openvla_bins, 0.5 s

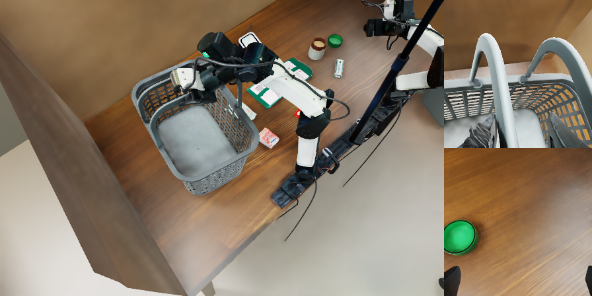R 655 -512 1431, -8 -36 93, 99 -11 4, 100. L -114 -141 935, -80 33 50, -29 -94 16, 36. Camera 1194, -1 -46 -89

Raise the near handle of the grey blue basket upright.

128 128 128 128 128 128 255 124 123 131 123 132 129 88
